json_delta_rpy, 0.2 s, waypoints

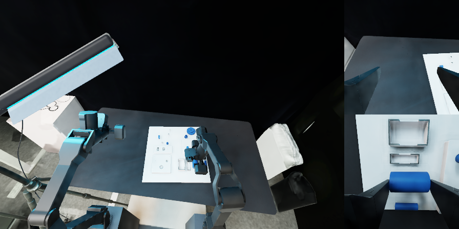R 309 -185 63, -2 14 -99, 100 9 0, 54. L 352 253 287, 78 1 -63, 2 -100 0, 86. Camera -44 -67 861, 66 4 -75, 7 -100 1

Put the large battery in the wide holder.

{"right": {"position": {"x": -0.7, "y": 11.6, "z": 9.9}, "rotation": {"roll": 0.0, "pitch": 0.2, "yaw": -0.7}, "grip": 0.15}, "left": {"rotation": {"roll": 0.0, "pitch": -0.1, "yaw": 0.0}}}
